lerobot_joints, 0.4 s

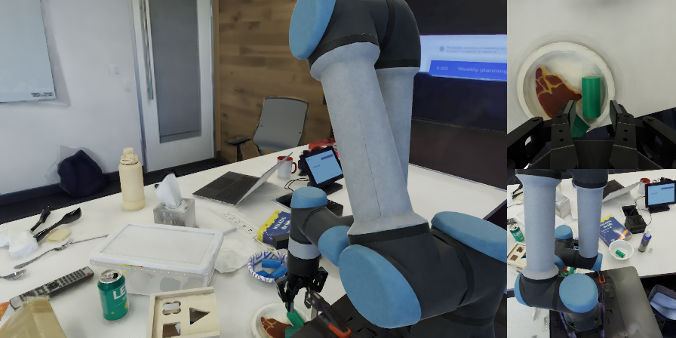R joints -202 -56 156 -190 -90 0, 297 23 75, 0 0 -100, -37 -93 0, 41. Camera -83 559 667, 68 -65 -35, -68 -73 3
{"j1.pos": -202.2, "j2.pos": -56.2, "j3.pos": 156.4, "j4.pos": -190.0, "j5.pos": -90.2, "j6.pos": -0.2, "grip.pos": 48}

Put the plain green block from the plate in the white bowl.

{"j1.pos": -202.1, "j2.pos": -44.7, "j3.pos": 154.7, "j4.pos": -199.8, "j5.pos": -90.2, "j6.pos": -0.1, "grip.pos": 49}
